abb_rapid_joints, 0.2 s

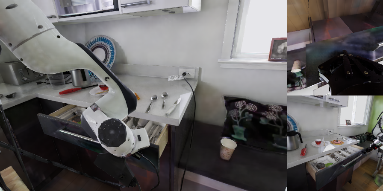R joints -30 18 -5 -136 78 140 -108, 472 -216 -94, 51 38 -77, -17 93 34, 1. Camera 99 -603 399, 72 57 -39, 60 -80 -6
MoveAbsJ [-30.2,17.8,-4.8,-136.1,77.8,139.9,-108.1], vmax, fine, tool0;
g_MoveTo 0.6;

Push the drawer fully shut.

MoveAbsJ [-29.3,26.0,-0.8,-127.2,90.3,140.2,-114.2], vmax, fine, tool0;
g_MoveTo 0.2;
